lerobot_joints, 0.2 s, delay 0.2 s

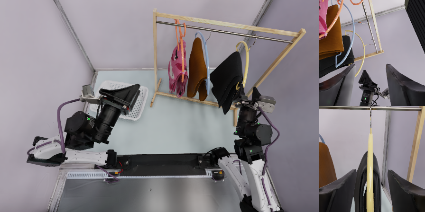R joints 12 25 49 4 25 -14, 205 -340 466, 87 -23 43, -26 -97 1, 47. L joints -85 50 78 -8 -61 -59, 143 106 545, 90 -39 18, -25 -13 96, 46. Camera -166 25 958, 51 0 -86, -1 -100 0
{"right_j1.pos": 12.4, "right_j2.pos": 25.0, "right_j3.pos": 48.8, "right_j4.pos": 4.3, "right_j5.pos": 25.0, "right_j6.pos": -13.8, "right_grip.pos": 54, "left_j1.pos": -84.8, "left_j2.pos": 50.1, "left_j3.pos": 78.3, "left_j4.pos": -7.5, "left_j5.pos": -60.7, "left_j6.pos": -59.1, "left_grip.pos": 53}

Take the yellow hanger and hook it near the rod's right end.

{"done": true}
